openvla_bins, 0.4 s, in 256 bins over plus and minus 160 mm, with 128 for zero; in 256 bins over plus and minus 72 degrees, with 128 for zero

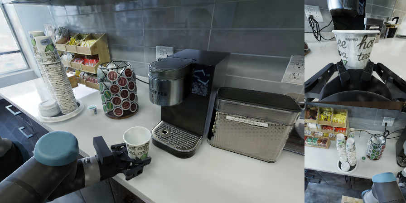R -36 184 520, 81 -7 58, 56 38 -73, 61. Camera 457, -3 -88 -48

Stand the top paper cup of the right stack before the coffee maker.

128 141 135 128 128 128 183
